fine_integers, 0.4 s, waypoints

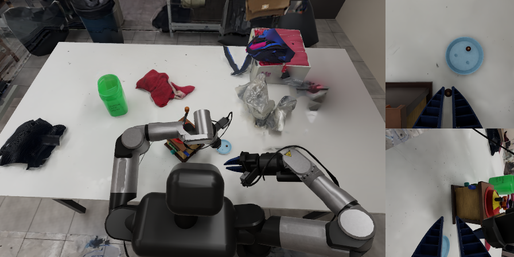R 271 -167 157, 17 79 -59, 46 46 76, 18. L 420 -104 108, 32 -22 -92, -67 -74 -6, 10. Camera -130 -32 1051, 55 3 -83, 5 -100 0
27100,-16651,15676,-7758,-26274,-13935,1785,42030,-10443,10765,27929,-10942,5901,1041

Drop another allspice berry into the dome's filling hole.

27100,-16666,15677,-7740,-26311,-14026,1767,38915,-3196,17788,28298,-11971,5104,0
